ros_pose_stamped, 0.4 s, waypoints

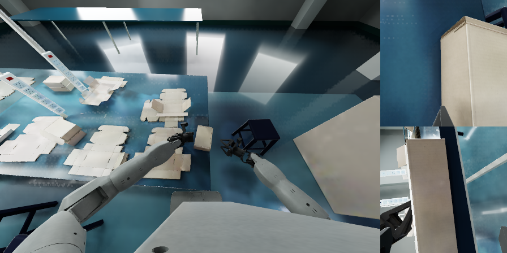R 469 -171 35, 61 75 -27, -17 -21 -96, 89. L 531 46 55, 56 -47 -68, -18 -87 46, 0. Base. Camera 161 61 755, 54 0 -84, 0 -100 0
right_pose: {position: {x: 0.4694, y: -0.1709, z: 0.0348}, orientation: {x: -0.751, y: 0.266, z: -0.203, w: 0.569}}
right_gripper: {position: 0.0892}
left_pose: {position: {x: 0.5306, y: 0.0458, z: 0.0551}, orientation: {x: 0.916, y: -0.010, z: 0.309, w: 0.254}}
left_gripper: {position: 0.0000}
base: {forward: 0.0000, left: 0.0000, turn_left: 0.000}

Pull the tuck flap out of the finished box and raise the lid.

right_pose: {position: {x: 0.4693, y: -0.1708, z: 0.0346}, orientation: {x: -0.751, y: 0.266, z: -0.203, w: 0.569}}
right_gripper: {position: 0.0895}
left_pose: {position: {x: 0.5275, y: 0.0215, z: 0.0503}, orientation: {x: 0.917, y: -0.010, z: 0.311, w: 0.251}}
